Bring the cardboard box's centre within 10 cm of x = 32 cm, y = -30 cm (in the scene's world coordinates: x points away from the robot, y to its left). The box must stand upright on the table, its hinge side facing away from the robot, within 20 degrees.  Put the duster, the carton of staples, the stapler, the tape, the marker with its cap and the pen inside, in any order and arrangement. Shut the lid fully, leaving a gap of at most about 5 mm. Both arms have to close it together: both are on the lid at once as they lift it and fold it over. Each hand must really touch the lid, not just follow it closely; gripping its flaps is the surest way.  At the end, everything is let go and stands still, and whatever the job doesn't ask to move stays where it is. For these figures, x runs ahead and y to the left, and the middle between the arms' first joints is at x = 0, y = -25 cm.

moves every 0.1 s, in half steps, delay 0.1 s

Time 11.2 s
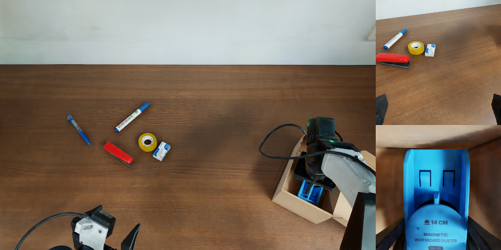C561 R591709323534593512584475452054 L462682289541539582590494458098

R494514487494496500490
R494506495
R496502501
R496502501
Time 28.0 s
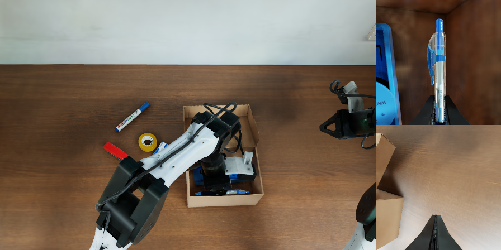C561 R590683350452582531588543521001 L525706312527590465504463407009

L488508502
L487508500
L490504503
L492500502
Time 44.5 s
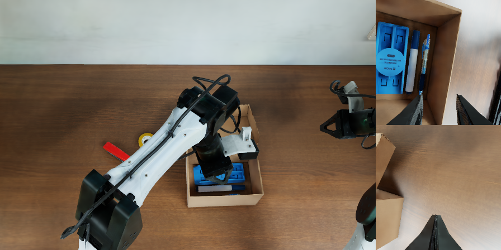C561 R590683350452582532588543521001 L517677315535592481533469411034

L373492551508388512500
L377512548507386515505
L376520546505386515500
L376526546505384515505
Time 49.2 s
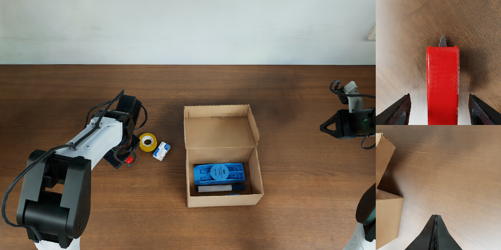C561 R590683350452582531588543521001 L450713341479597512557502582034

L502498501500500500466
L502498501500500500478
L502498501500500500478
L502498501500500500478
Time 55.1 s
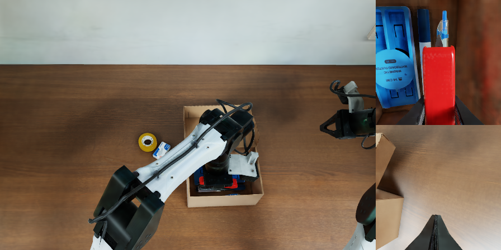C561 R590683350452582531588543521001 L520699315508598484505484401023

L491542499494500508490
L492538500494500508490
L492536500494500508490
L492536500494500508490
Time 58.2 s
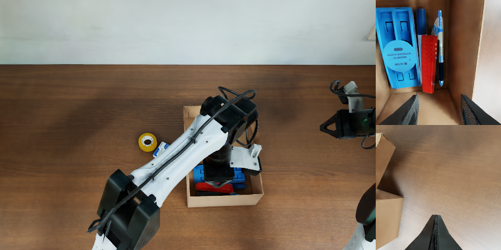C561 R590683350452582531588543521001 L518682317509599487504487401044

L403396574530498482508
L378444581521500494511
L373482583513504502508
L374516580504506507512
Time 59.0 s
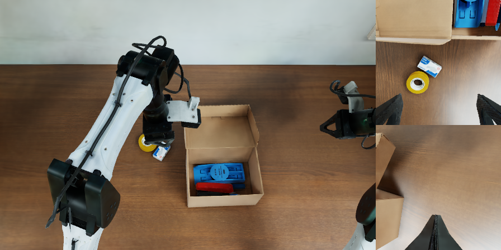C561 R590683350452582531588543521001 L482679344513599498507497400073

L409600559499508502508
L430606536496508501509
L445606519496506501506
L471568501496506501500
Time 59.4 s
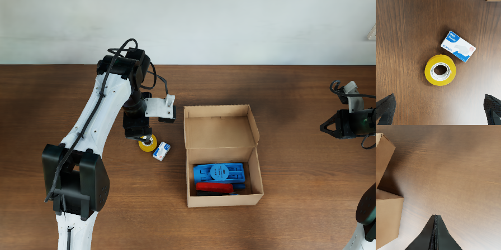C561 R590683350452582531588543521001 L470693354513599500506499400084

L486532490496504499500
L493510492
L493506492
L494504494
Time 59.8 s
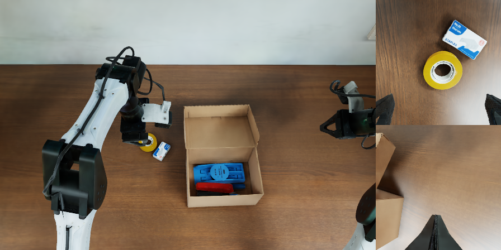C561 R590683350452582531588543521001 L468699354513599499503499400086

L494504494
L494500495
L497498497
L499496498
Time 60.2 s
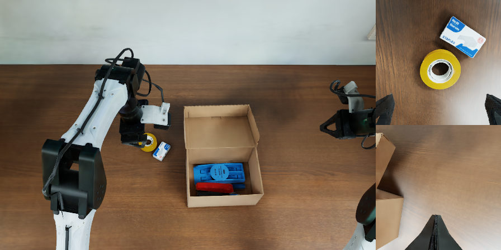C561 R590683350452582531588543521001 L467700353512599497504497400086

L502492501
L502490501
L502490501
L502490501
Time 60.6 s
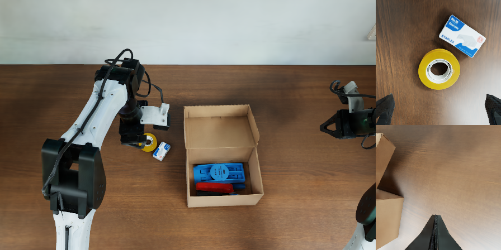C561 R590683350452582531588543521001 L467701353513599497504497400086

L502490501
L501490502
L501492502
L501492502
L501492502
L501494502
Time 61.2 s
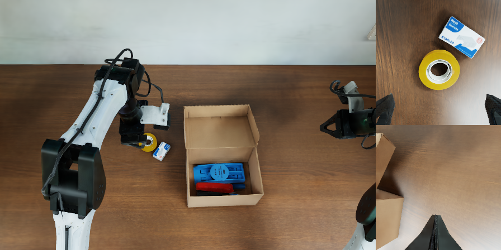C561 R590683350452582531588543521001 L467700353513599498504497400086

hold
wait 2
L506524498
L511550496
L512566490
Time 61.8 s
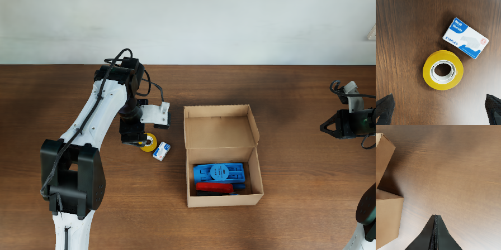C561 R590683350452582531588543521001 L468702355514599501504501400086

L512568484492500502500
L510558486492500502500
L510558486492500502500
L510550486492500502500
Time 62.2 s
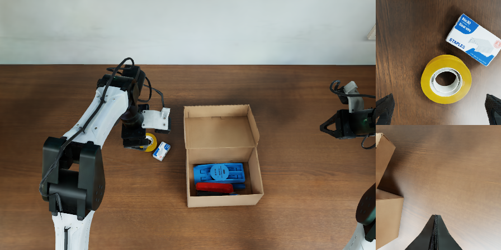C561 R590683350452582531588543521001 L468708355514599502504502400086

L509544483490500503500
L507538483490500503500
L508536485490500503500
L508534485490500503500
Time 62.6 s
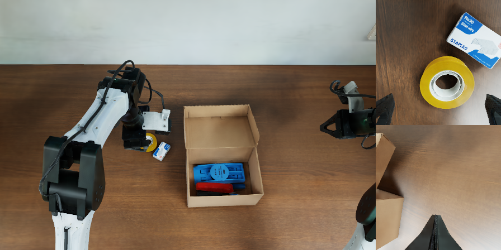C561 R590683350452582531588543521001 L468709355514599502504502400086

L508534485490500503500
L508534485490500503500
L507532488490500503500
L501522491494500502500
L499510496
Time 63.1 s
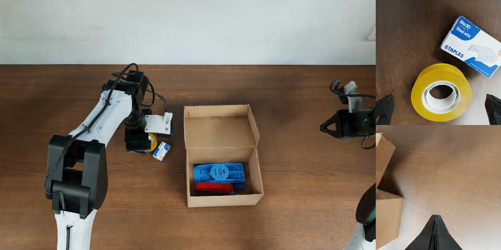C561 R590683350452582531588543521001 L469713353513599498504497400086

hold
L499498502
L499498502
L499496502
L499498502
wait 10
L500498500500500500460
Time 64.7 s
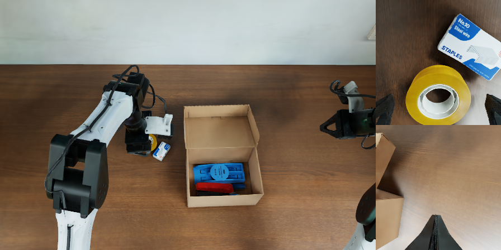C561 R590683350452582531588543521001 L469713353513599498504497400086

L498498501500500500460
L500498500500500500460
L500498500500500500460
L500498500500500500460
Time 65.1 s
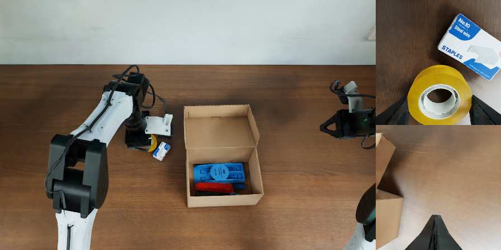C561 R590683350452582531588543521001 L469713353513599498504497400054

L500498500500500500460
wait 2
L498452501500494500490
L496406499500488500490
L510358505508460498490
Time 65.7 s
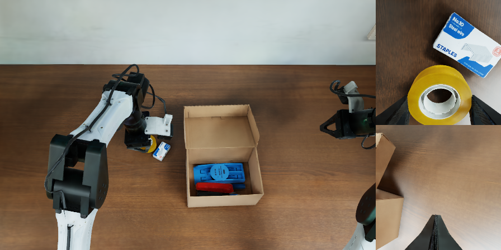C561 R590683350452582531588543521001 L468710351512599493506493400054

L524328509513434496490
L551316495515414495490
L578316487519406492490
L603342468515400493490
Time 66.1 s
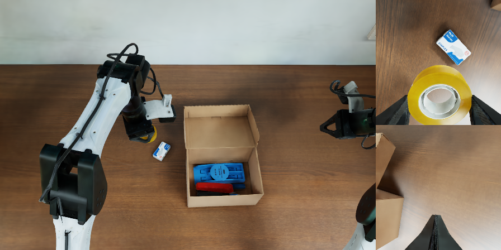C561 R590683350452582531588543521001 L474686349512599501538496408054

L614366457512396492490
L625398449510392493490
L628418446510390493490
L629446444514388491490
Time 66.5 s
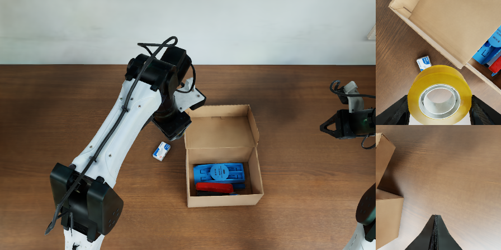C561 R590683350452582531588543521001 L497671340511599510575498433054

L628470446517386488490
L609512454515388493490
L592540459510392497490
L556574479505410503490
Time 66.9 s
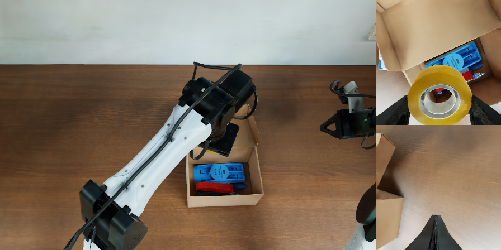C561 R590683350452582531588543521001 L517669329508598519595498469054

L532600496502430506490
L506572506502454506490
L492540507502472506490
L494516506503484503490
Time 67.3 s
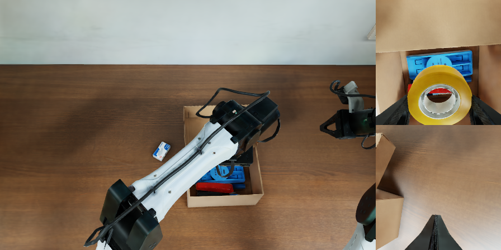C561 R590683350452582531588543521001 L524681327500598520600500501054

L495508506503492503490
L495506504503494503490
L495508506504496505490
L497506503
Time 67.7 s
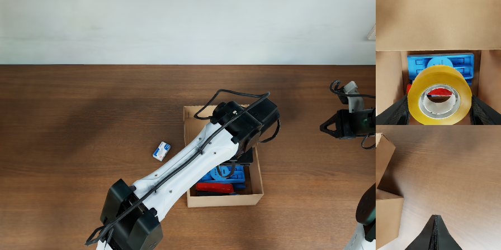C561 R590683350452582531588543521001 L523681327499598521600500505054

L499506502
L500506500
L502506499
L501506498
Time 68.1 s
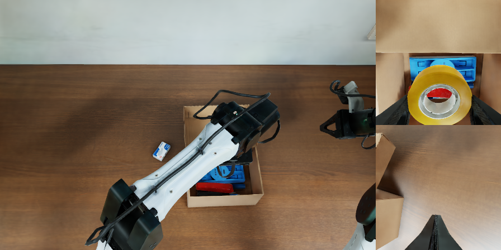C561 R590683350452582531588543521001 L523681327498597523600501506054

L501504498
hold
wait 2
L507516502
L513530502
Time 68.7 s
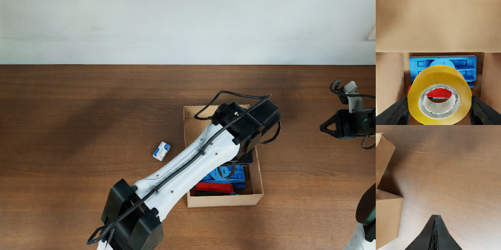C561 R590683350452582531588543521001 L524682328498597523600501506054

L511562501
L504586499
L496586495
L492572494
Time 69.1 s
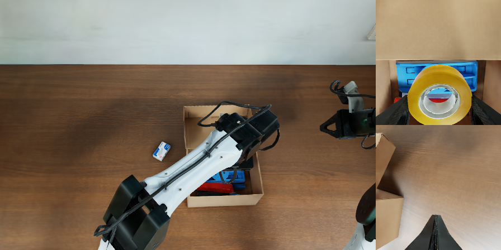C561 R590683350452582531588543521001 L526694328498597522600501505054

L495552497
L495540497
L498518501
L496508501
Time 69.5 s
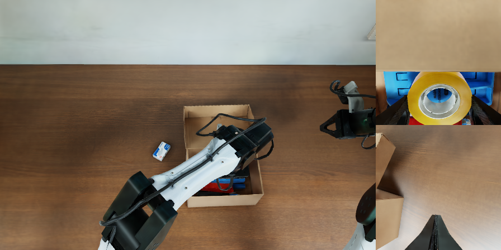C561 R590683350452582531588543521001 L525704327497598522600501505054

L498500501
hold
hold
hold
L499498502499498498514
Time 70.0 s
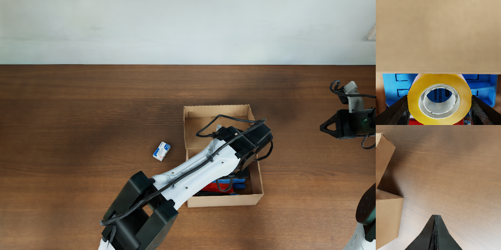C561 R590683350452582531588543521001 L525704327497598522600502505054

L499498502499498498514
L499498502499500498512
hold
hold
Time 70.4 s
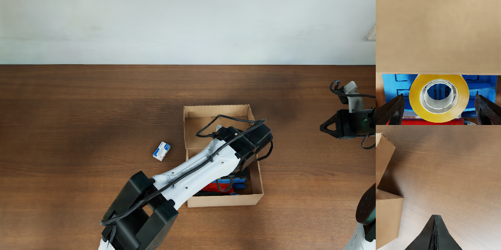C561 R590683350452582531588543521001 L525705327497598522600501506067

hold
L500452500
L502408499
L502372508503500495500
L506362519507500489500
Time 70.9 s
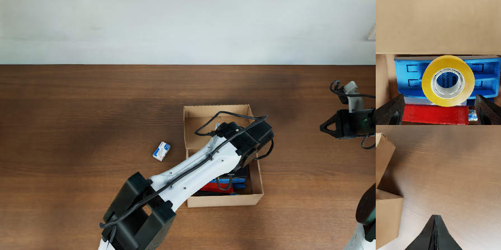C561 R590683350452582531588543521001 L524695326495598520600504505067

L468368526506514492500
L436374538506526492500
L394386549504536493495
L377378555507542489495
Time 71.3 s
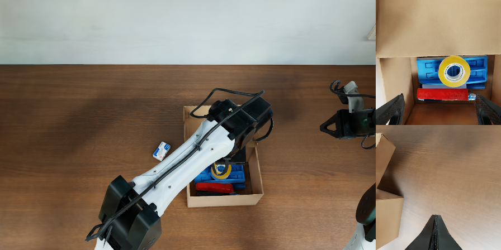C561 R590683350452582531588543521001 L515681331496598519600504499065

L368408547505548490494
L369452536503550495500
L385520529499554498495
L401562526498556499500
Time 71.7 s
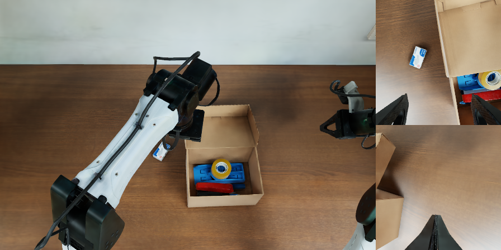C561 R590683350452582531588543521001 L491673341502597523598502482058

L424594513498556499495
L444608507499556496500
L465598496499552496500
L481582493499546496500
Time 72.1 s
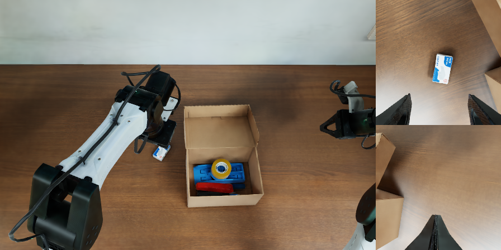C561 R590683350452582531588543521001 L479695344506598519592502461054

L496540495500532494500
L501514496500522494500
L504500499500512494500
L502496501501508496500
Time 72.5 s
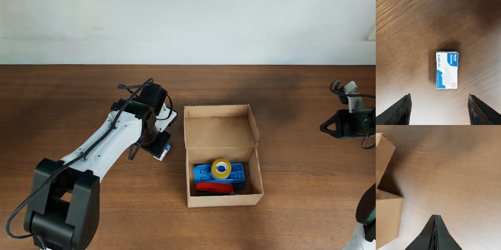C561 R590683350452582531588543521001 L478700344509598518586501450054

L502494501501504496500
L502494501501504496500
L501494502
L501494502
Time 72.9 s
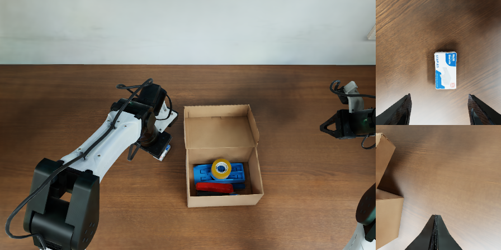C561 R590683350452582531588543521001 L478700344511598518585500448054

L501494502
L502494501
L501494502
L501494502
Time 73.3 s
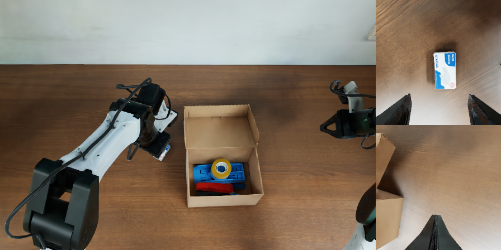C561 R590683350452582531588543521001 L478700344512598518585499447054

L501494502
L501494502
L501496502
L501496502
L501496502
L501496502
L501496502
L501496502
L501496502
L501496502
L501496502
L501496502
L501496502
L507520502500494500500
L514546504500488500500
L513566500496490501500
L505584490490492503500
L506590486487496506500
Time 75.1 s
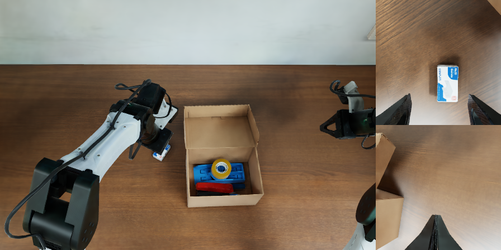C561 R590683350452582531588543521001 L479702348514596525588500452054

L504592480483498507500
L504574478483500507500
L504560478485502507500
L502550479487502506500
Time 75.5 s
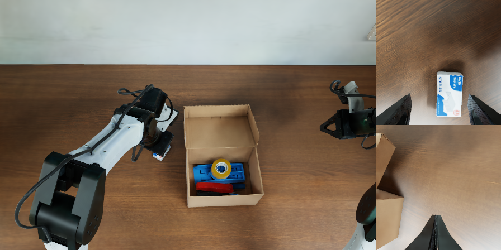C561 R590683350452582531588543521001 L480707348514596523588499453054

L502548479489502505500
L502548479489502505500
L502548479488502508500
L502542480489502505500
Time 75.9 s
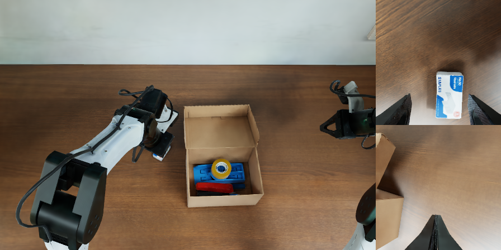C561 R590683350452582531588543521001 L480710348513597521588499452054

L502526487493500504500
L498510492
hold
hold
